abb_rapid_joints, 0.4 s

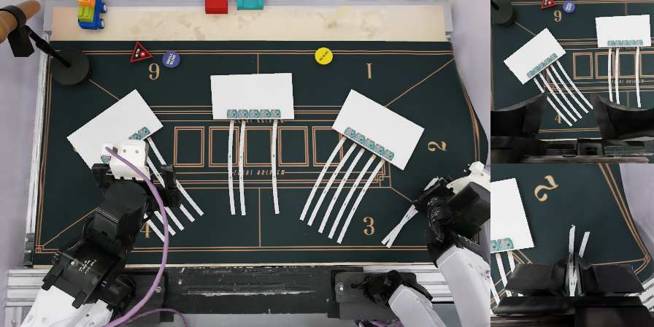R joints -31 72 19 3 6 8, 224 -456 18, 49 -44 -75, -66 -75 1, 12. L joints -29 57 40 -28 -20 -19, 263 214 152, 73 -3 -68, -3 -100 1, 93. Camera 209 17 813, 12 -1 -99, -1 -100 1
T_ROB_R: MoveAbsJ [-31.2,72.4,19.5,3.3,6.3,8.3], vmax, fine, tool0;
T_ROB_R: g_MoveTo 12.1;
T_ROB_L: MoveAbsJ [-28.6,56.6,40.0,-27.7,-20.0,-19.3], vmax, fine, tool0;
T_ROB_L: g_MoveTo 93.0;

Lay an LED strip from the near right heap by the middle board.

T_ROB_R: MoveAbsJ [-31.5,72.6,19.5,2.4,5.0,8.1], vmax, fine, tool0;
T_ROB_R: g_MoveTo 0.0;
T_ROB_L: MoveAbsJ [-21.8,40.0,31.9,-32.0,-16.0,-12.7], vmax, fine, tool0;
T_ROB_L: g_MoveTo 93.1;
